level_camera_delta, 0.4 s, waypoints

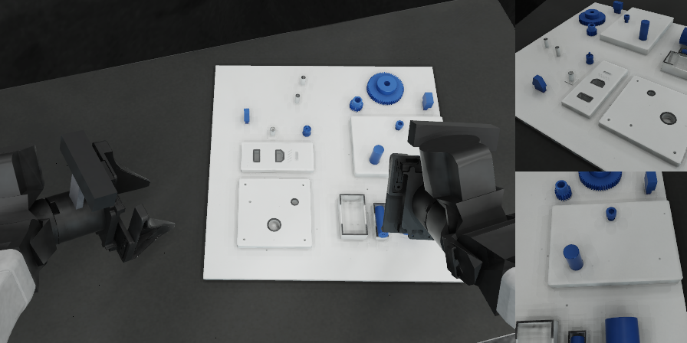R 204 669 263, 0 75 67, 100 3 -4, 54. L -149 673 273, 78 41 48, 53 -1 -85, 73. Camera 763, -1 90 44, 100 1 0

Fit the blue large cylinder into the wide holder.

R518501476493496497501 L500500500
